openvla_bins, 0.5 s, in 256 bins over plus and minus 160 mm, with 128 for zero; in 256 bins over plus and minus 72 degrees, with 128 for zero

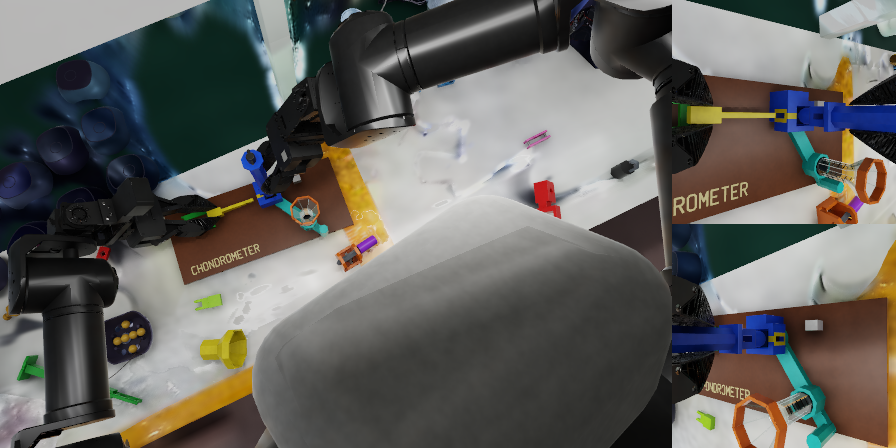R -128 -77 778, -47 34 81, 34 92 -19, 22. L -239 -20 860, 67 -10 73, 34 92 -19, 16. Camera 873, 0 -20 -98

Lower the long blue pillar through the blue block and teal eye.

128 129 133 128 128 128 0 128 128 128 128 128 128 0
